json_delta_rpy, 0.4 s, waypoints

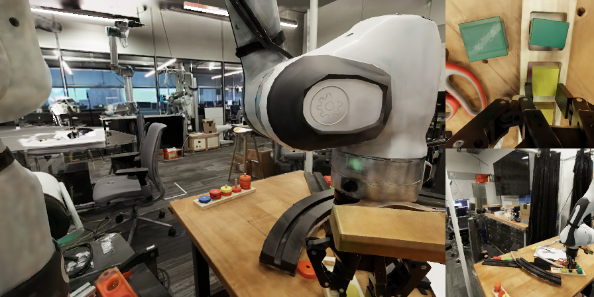R 349 -219 32, -1 0 -100, -60 80 1, 27. Camera 61 -295 305, 63 75 -21, 76 -65 -3

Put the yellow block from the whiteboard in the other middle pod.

{"arm": {"position": {"x": -0.5, "y": 0.2, "z": 7.0}, "rotation": {"roll": -0.3, "pitch": -0.8, "yaw": 0.4}, "grip": 0.01}}
